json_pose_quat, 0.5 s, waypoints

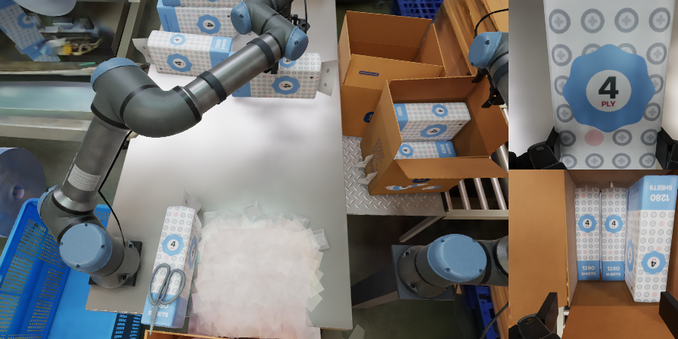R 475 -624 588, -1 0 -100, 100 5 -1, 88. L 658 -12 509, 0 0 -100, -100 5 0, 74. Camera -201 27 1415, 44 2 -90, 3 -100 -1
{"right": {"position": [0.475, -0.624, 0.588], "rotation": [0.002, -0.687, -0.726, 0.001], "gripper": 0.088}, "left": {"position": [0.658, -0.012, 0.509], "rotation": [0.000, 0.691, -0.723, 0.003], "gripper": 0.074}}

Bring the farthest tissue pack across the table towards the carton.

{"left": {"position": [0.647, -0.051, 0.493], "rotation": [0.001, 0.691, -0.723, 0.002], "gripper": 0.034}}
